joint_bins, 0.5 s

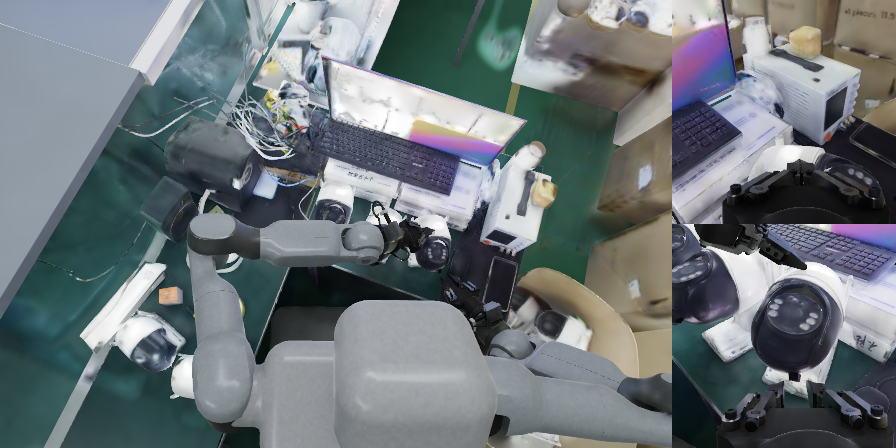R joints -18 -12 -82 129 58 17 18, 298 -292 122, 70 31 -64, 41 -91 1, 25. L joints -6 -73 69 -98 -75 24 -20, 418 -249 189, 33 -76 -57, -92 -39 0, 0. Camera 44 43 1365, 32 -1 -95, 1 -100 2

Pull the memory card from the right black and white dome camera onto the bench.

130 140 129 121 134 127 131 0 122 126 135 128 122 122 126 0
